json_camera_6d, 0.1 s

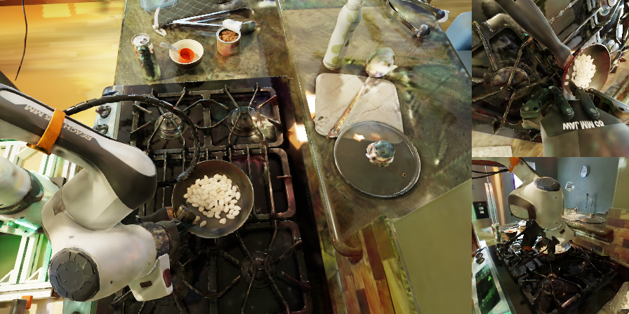R -112 170 702, 26 7 96, 49 -87 -7, 36. Camera 798, 0 -46 -89
{"arm": {"position": [-0.112, 0.170, 0.702], "rotation": [-0.835, -0.487, 0.257, 0.487, -0.871, -0.068], "gripper": 0.036}}

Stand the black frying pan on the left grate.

{"arm": {"position": [-0.111, 0.172, 0.704], "rotation": [-0.839, -0.482, 0.253, 0.483, -0.873, -0.066], "gripper": 0.036}}
